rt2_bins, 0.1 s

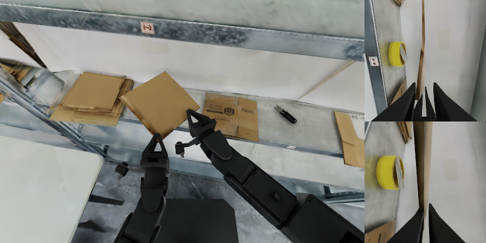R 502 2 120, 86 52 -2, 1 2 100, 6. L 409 99 123, 100 2 -1, 1 0 100, 25. Base. Camera 217 23 565, 49 1 -87, 0 -100 0

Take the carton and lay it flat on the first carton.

0 128 128 130 130 126 128 255 124 128 130 126 126 129 189 128 128 128
